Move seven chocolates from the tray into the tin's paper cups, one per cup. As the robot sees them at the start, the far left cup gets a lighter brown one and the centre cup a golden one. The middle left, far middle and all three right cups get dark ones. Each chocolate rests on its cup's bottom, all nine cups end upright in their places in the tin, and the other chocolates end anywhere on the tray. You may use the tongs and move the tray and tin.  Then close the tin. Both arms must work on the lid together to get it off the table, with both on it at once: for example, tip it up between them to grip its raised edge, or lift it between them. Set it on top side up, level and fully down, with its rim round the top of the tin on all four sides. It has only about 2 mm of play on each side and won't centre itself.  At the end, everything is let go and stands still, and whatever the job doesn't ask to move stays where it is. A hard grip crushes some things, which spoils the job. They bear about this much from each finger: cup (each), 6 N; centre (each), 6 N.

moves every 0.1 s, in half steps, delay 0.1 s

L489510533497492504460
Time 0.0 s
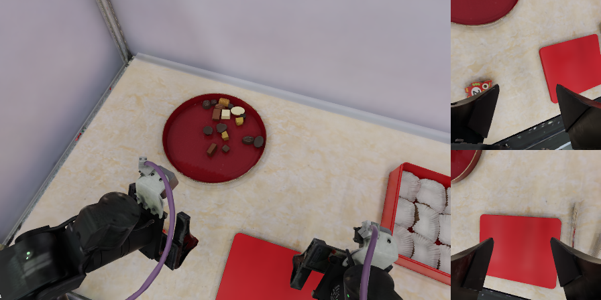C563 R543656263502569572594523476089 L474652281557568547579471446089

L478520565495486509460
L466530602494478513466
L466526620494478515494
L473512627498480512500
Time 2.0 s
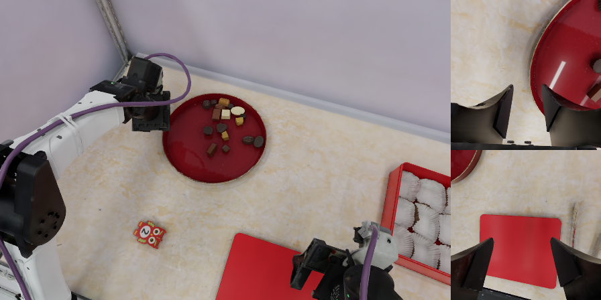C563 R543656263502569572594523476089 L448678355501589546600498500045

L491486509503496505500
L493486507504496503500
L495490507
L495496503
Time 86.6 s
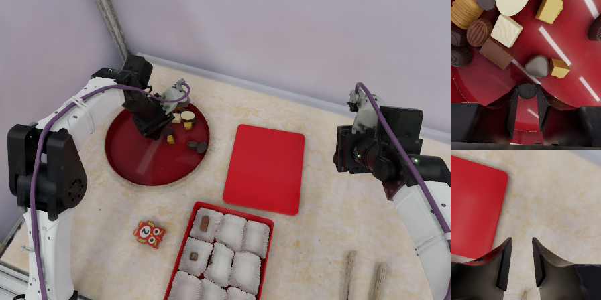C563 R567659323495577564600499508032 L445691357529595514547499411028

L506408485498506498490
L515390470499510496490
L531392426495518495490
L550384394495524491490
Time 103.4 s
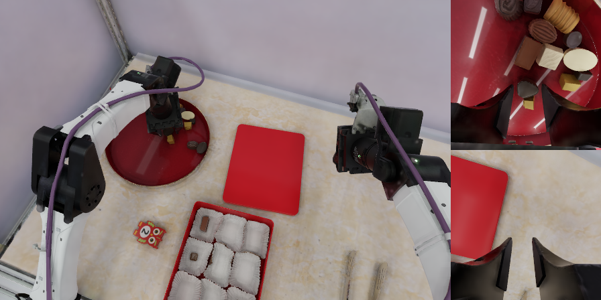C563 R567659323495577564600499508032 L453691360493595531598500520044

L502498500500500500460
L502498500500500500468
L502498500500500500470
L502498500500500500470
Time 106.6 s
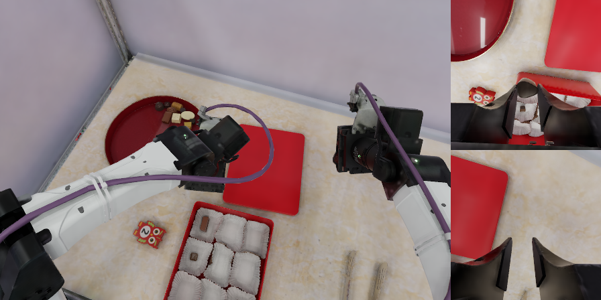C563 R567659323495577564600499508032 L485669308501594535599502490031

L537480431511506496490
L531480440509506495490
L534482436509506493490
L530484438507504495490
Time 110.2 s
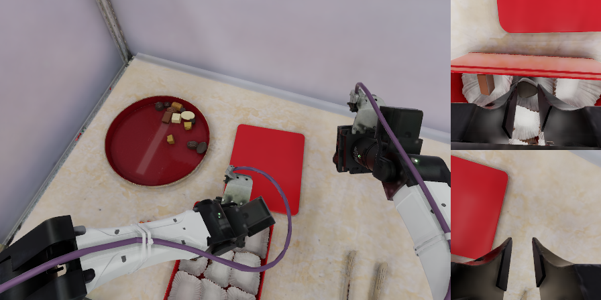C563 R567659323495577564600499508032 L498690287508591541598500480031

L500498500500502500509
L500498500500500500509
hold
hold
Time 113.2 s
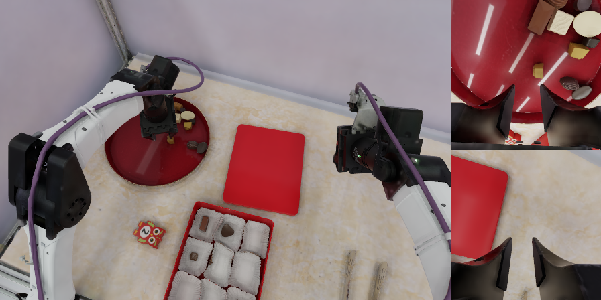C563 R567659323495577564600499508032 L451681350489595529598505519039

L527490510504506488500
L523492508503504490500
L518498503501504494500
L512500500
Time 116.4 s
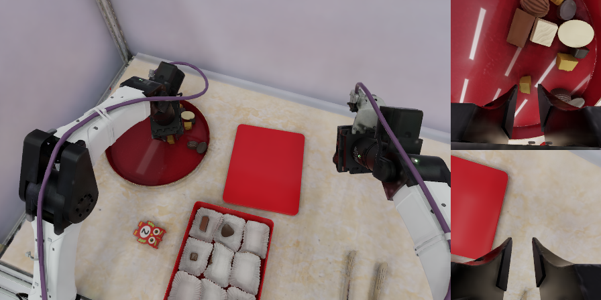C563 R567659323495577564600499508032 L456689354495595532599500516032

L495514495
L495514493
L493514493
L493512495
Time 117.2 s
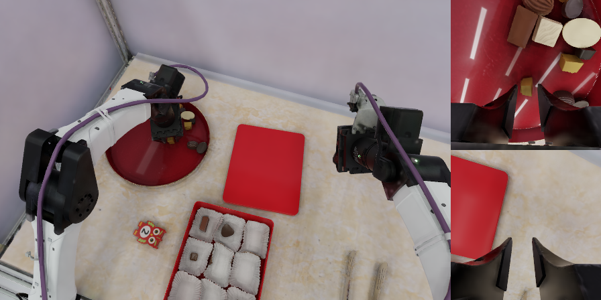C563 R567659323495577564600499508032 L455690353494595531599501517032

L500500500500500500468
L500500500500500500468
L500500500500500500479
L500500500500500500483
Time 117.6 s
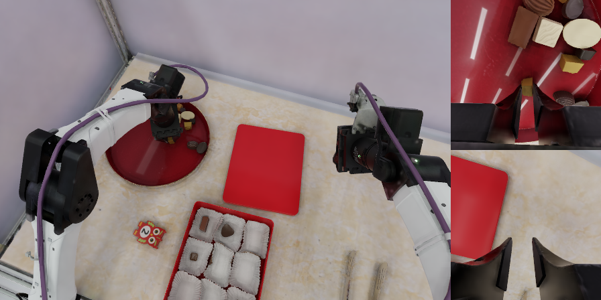C563 R567659323495577564600499508032 L455690353494595531599501517017

L500500500500500500483
L500500498500500500483
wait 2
L500472500
L500444500500502500490
L506412487500504500490
L512384475500508498490
L525378439500512498490
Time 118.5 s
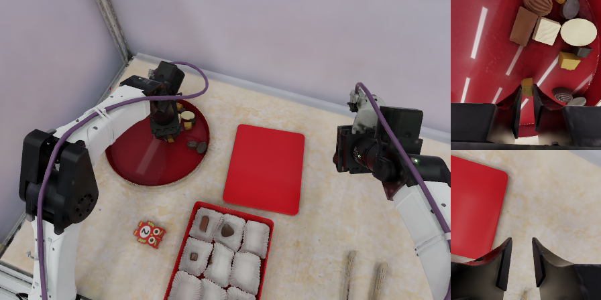C563 R567659323495577564600499508032 L455686353493595530599502517017

L541366405502516498490
L541382419505516497490
L541404419505514497490
L530434424502510498490
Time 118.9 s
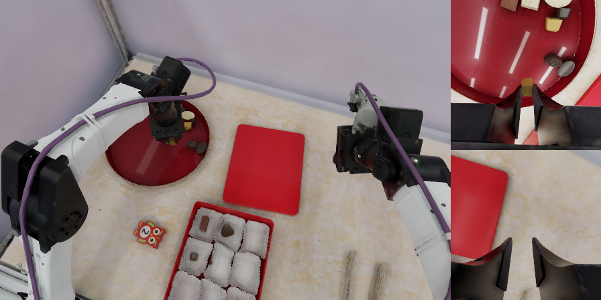C563 R567659323495577564600499508032 L462672342497595532600500508017

L526458411498508500490
L516460432
L529454432505506497490
L533454430507506495490
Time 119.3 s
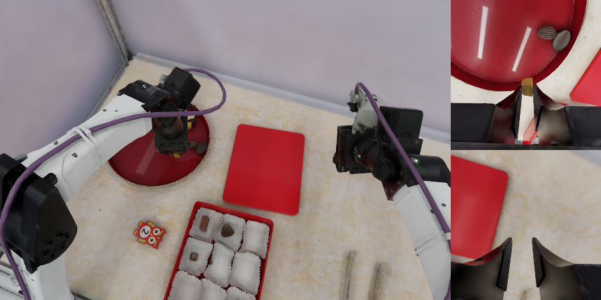C563 R567659323495577564600499508032 L465671331497596529600502503017

L533462416507506497490
L532462438507504495490
L535464443509504493490
L535466443509502491490
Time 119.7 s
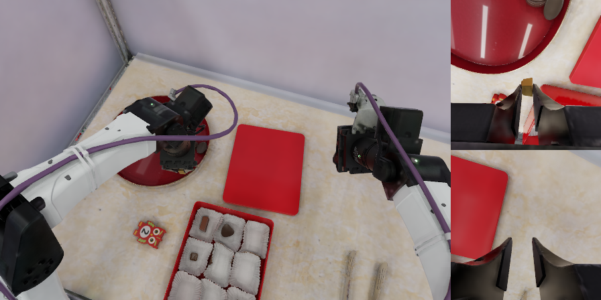C563 R567659323495577564600499508032 L470670319498596529600503497017

L535472426507504493490
L533468442507504493490
L537464443509504491490
L533468440509502491490
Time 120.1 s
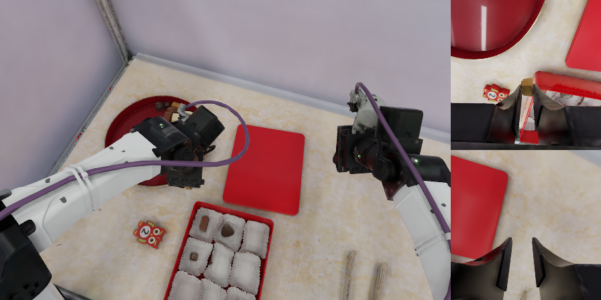C563 R567659323495577564600499508032 L475670309499596529600503493017

L536472424507504493490
L531470440507502493490
L533470440507502493490
L530472438505500495490
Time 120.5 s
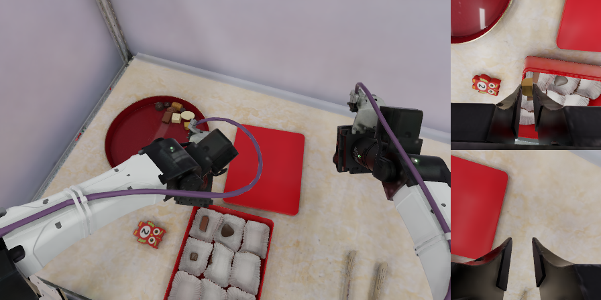C563 R567659323495577564600499508032 L480669299501595530599503488017

L532476424505502495490
L526474437505502495490
L522474433503502494490
L520474434503502496490
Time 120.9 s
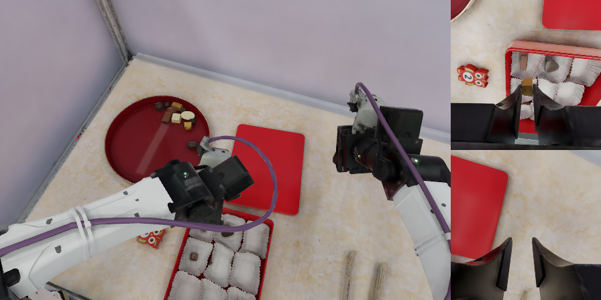C563 R567659323495577564600499508032 L486669288503595530599502484017

L524474421503502496490
L516476432
L514484431502502498490
L512492433502502498490
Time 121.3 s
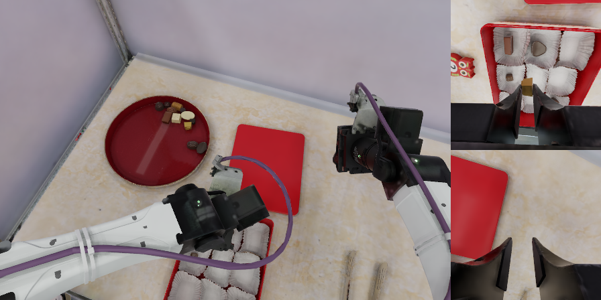C563 R567659323495577564600499508032 L491669278506595530598501479017

L517496430502502498490
L513522443502504498490
L504544470
L497540495
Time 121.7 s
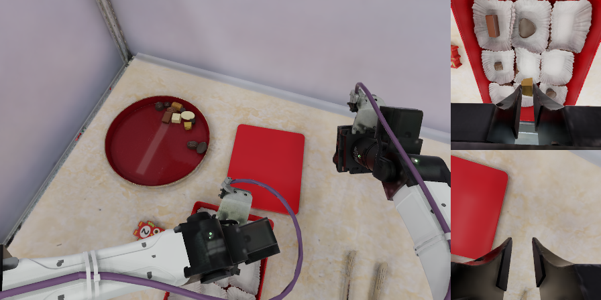C563 R567659323495577564600499508032 L493674268505595530597502475017

L501538504503496494490
L511534508503496492490
L507544507503498494490
L505542507
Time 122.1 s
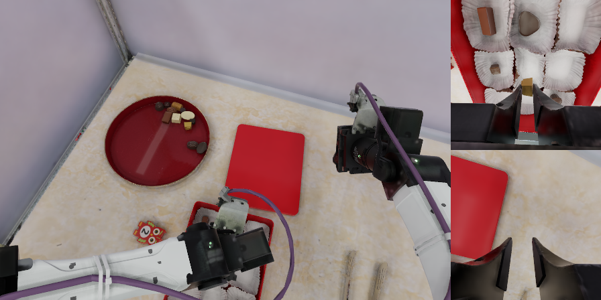C563 R567659323495577564600499508032 L492681267506595530597502475017

L507538507
L507522507
L505518507
L503514507
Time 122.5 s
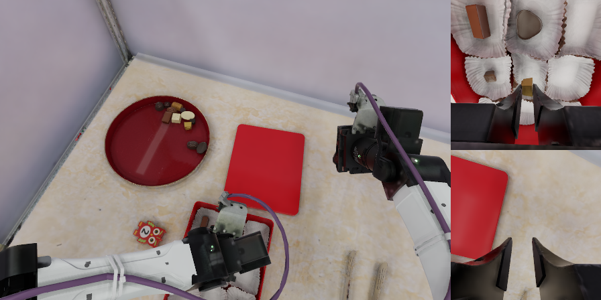C563 R567659323495577564600499508032 L492686267507595530597501475017

L501516506
L499518504
L499520504
L497520504
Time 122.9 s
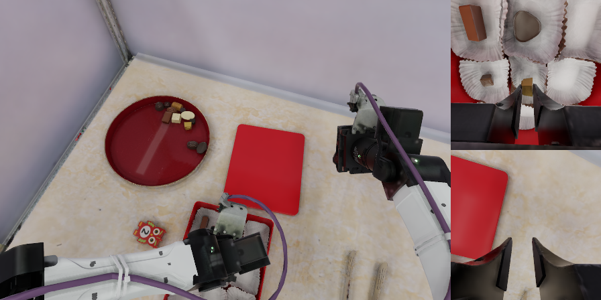C563 R567659323495577564600499508032 L493688267507595531597500475017

L499514506
L499506506
L501500506
L499500506
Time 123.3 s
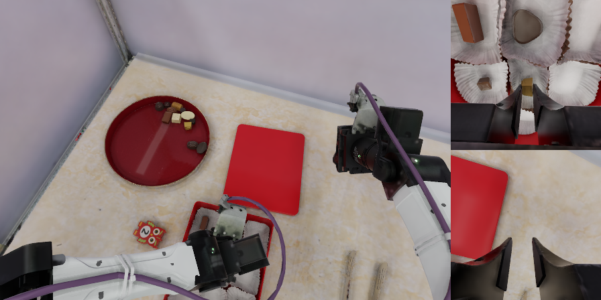C563 R567659323495577564600499508032 L493690267508595531597500475017

L497500504
L497500504
L495500503
L497500504
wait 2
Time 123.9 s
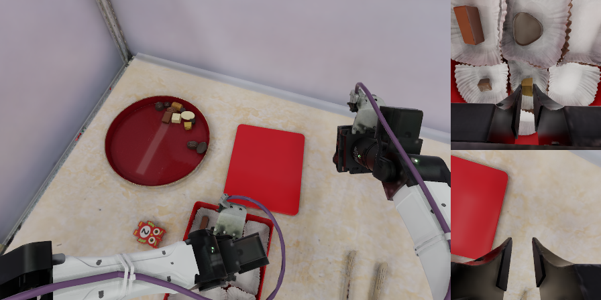C563 R567659323495577564600499508032 L493690268507595531597500476017

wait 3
L498498500500500500514
L500498500500498500509
L500498500500500500508
hold
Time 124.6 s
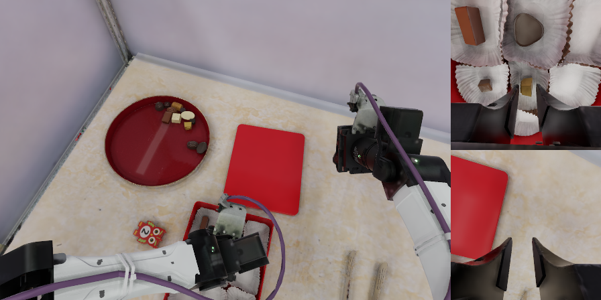C563 R567659323495577564600499508032 L493690268507595531597500476026

hold
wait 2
L500470498
L500442500
L502412500
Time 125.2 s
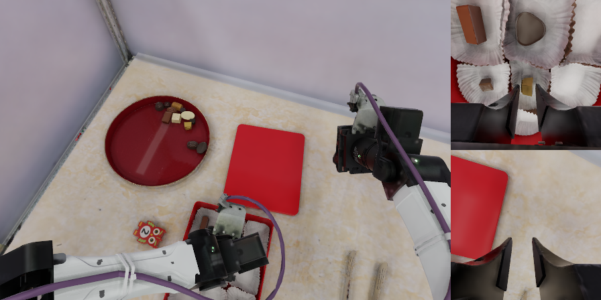C563 R567659323495577564600499508032 L492690268506595531597502476025

L506386501
L498372516501508494500
L489370531501518496500
L475404557500534500500
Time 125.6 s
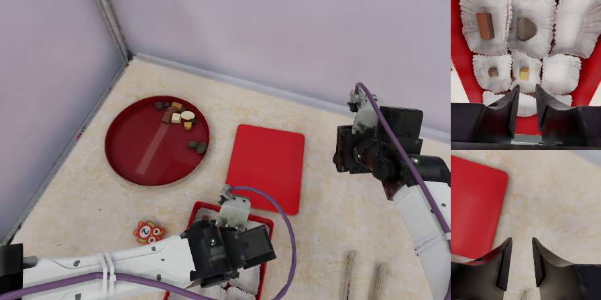C563 R567659323495577564600499508032 L494674271508594532597500476025

L467438572498548502500
L466466578496562501500
L474476577496570499500
L488476579497576493500
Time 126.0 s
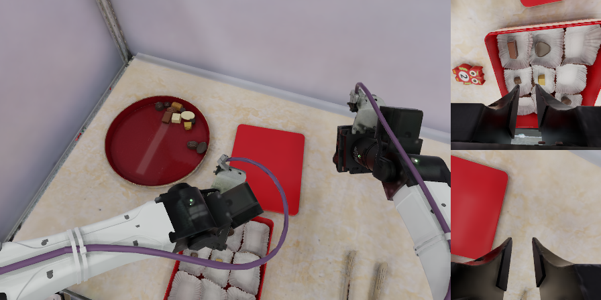C563 R567659323495577564600499508032 L485669284507595529592505460025

L502474583498578488500
L509474590500578486500
L510480593500578486500
L510490593500580488500
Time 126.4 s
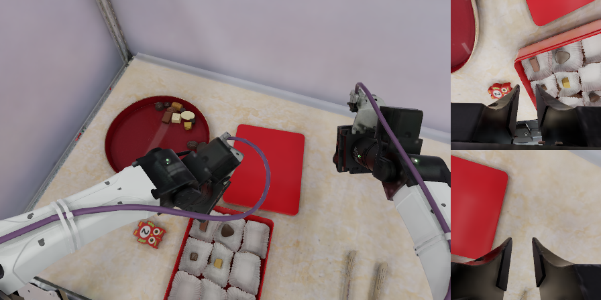C563 R567659323495577564600499508032 L480666299515596525577504437025

L509494590498580488500
L507492590498580488500
L505492586498580488500
L502492581498580490500
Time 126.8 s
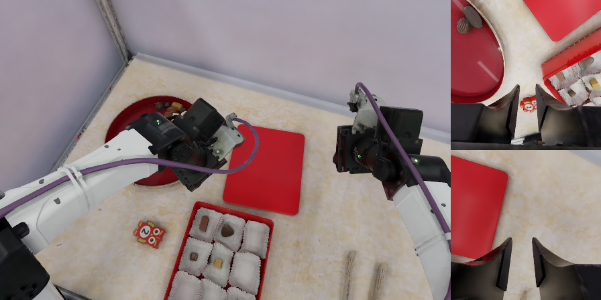C563 R567659323495577564600499508032 L478667315522596519556503417025

L498494579495580491500
L499500577495580491500
L495506574493580491500
L493524570491578491500
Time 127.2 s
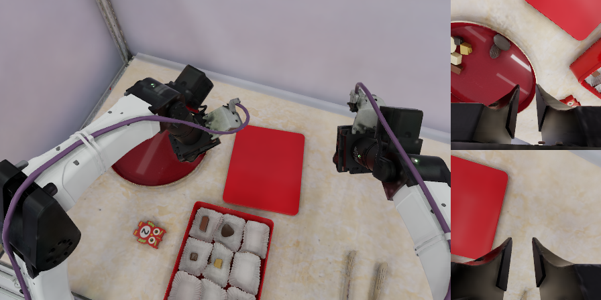C563 R567659323495577564600499508032 L474667332526596512528504404025

L493538570491578491500
L495558562490574488500
L496574556490570488500
L504554525490554488500
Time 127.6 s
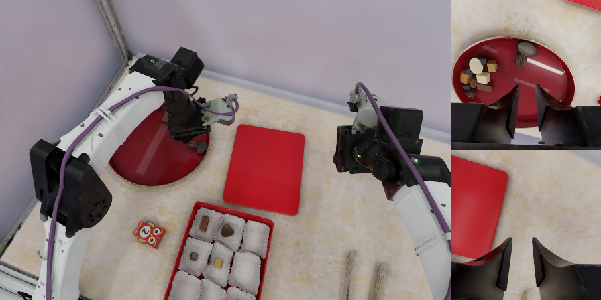C563 R567659323495577564600499508032 L470676346527596502499502400025

L514526502492538487500
L523496483494524485500
L529478484496516483500
L530478486498512484500
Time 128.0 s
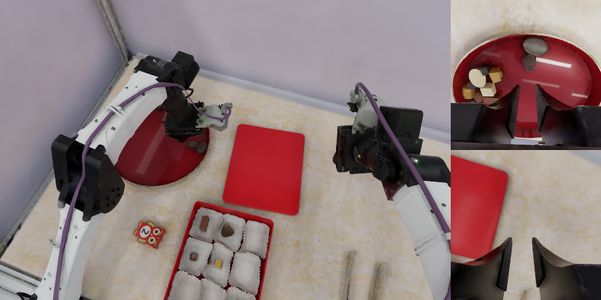C563 R567659323495577564600499508032 L468682349526597497488500401025

L530478488498510484500
L528480490498508486500
L524480491500506488500
L519482495500504490500
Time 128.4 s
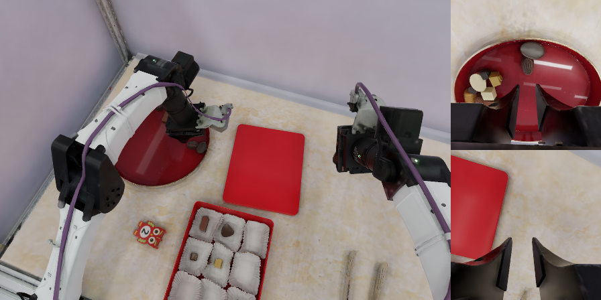C563 R567659323495577564600499508032 L470681348530595494484499401025

L513486496501502494500
L506486499
L500488502
L497490504
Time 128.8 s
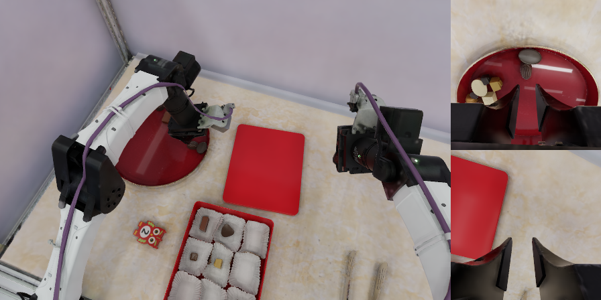C563 R567659323495577564600499508032 L472680347532594493483498402025

L497490504
L498494502
L498498502
L496502501
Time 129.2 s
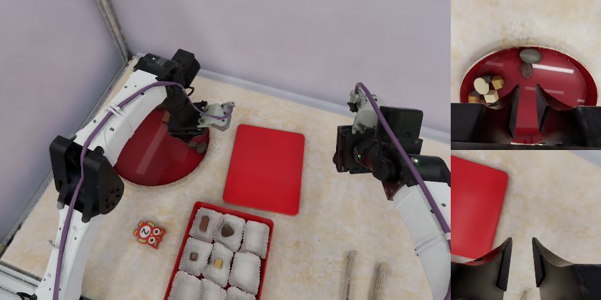C563 R567659323495577564600499508032 L472679347533594494483500402025

L496504501
L496506501
L498506502
L498506502
L498506502
L498506502
L498506502
L498504502
L506520499500500502509
L512532498500500502509
L515534496500500502507
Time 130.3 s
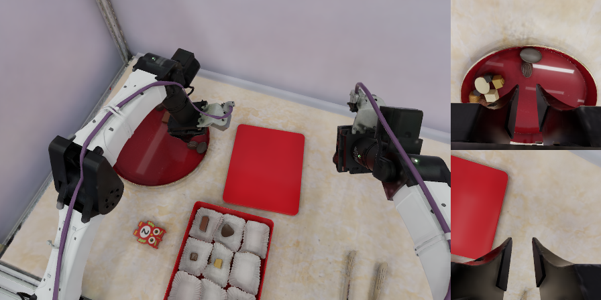C563 R567659323495577564600499508032 L472679347533594494483499402033

L514538498
L512534502
L508534503
L506528503
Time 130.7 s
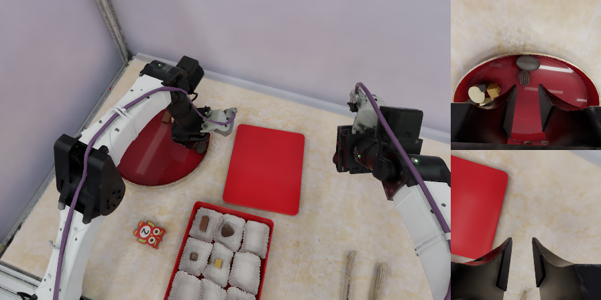C563 R567659323495577564600499508032 L473685345532594492482497402034

L505520507
L507516507
L505518505
L504520503
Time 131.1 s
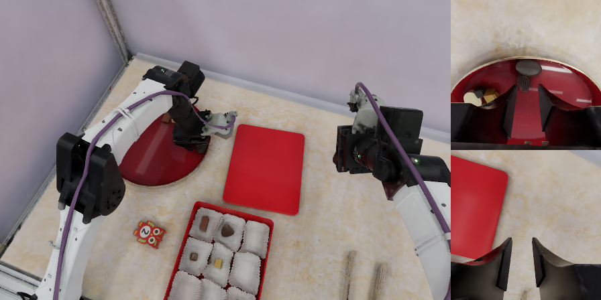C563 R567659323495577564600499508032 L473688346532594492482498402034

L504514503
L504508503
L504502503
L504502501
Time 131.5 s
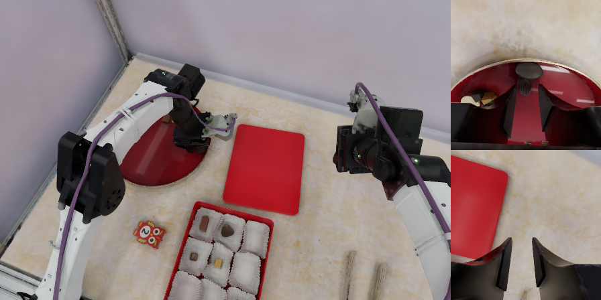C563 R567659323495577564600499508032 L474690346532594493482498402034

hold
hold
L502494502
L500492502
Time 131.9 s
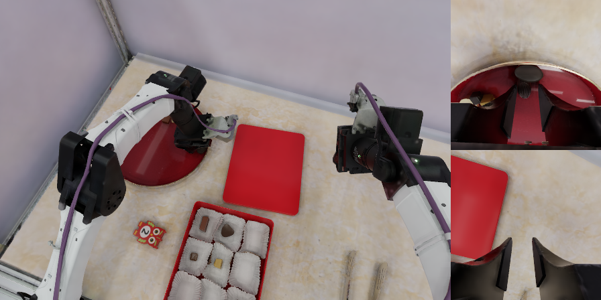C563 R567659323495577564600499508032 L474691346532595493483498402034

L500494502
L500496502
hold
hold
